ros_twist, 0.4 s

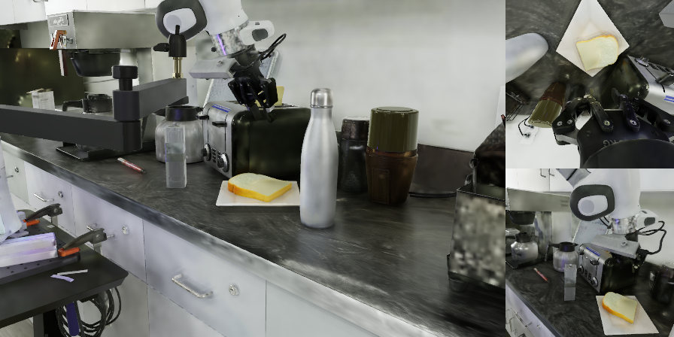R 519 -350 184, 42 -7 -90, 8 100 -4, 46. Camera -230 -1085 332, 67 69 -25, 72 -70 0

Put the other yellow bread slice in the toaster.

twist: {linear: {x: 0.055, y: 0.005, z: -0.178}, angular: {x: 0.08, y: 0.28, z: 0.50}}
gripper: {position: 0.046}
